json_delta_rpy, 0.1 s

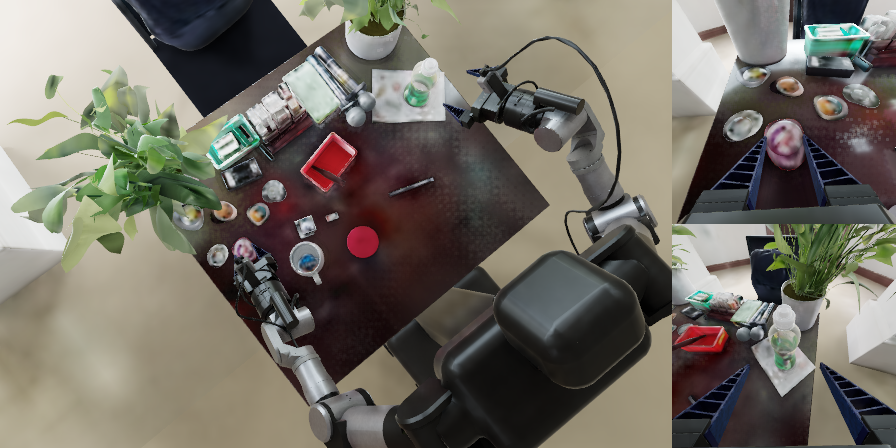R 473 -341 206, 82 22 -53, 26 -97 0, 103. L 518 347 19, 86 -7 -51, -8 -100 0, 55. Camera 325 175 1415, 6 -5 -100, -64 -77 0

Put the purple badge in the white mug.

{"right": {"grip": 1.00}, "left": {"position": {"x": -0.6, "y": -7.6, "z": 11.3}, "rotation": {"roll": 0.3, "pitch": 0.9, "yaw": -0.7}, "grip": 0.38}}
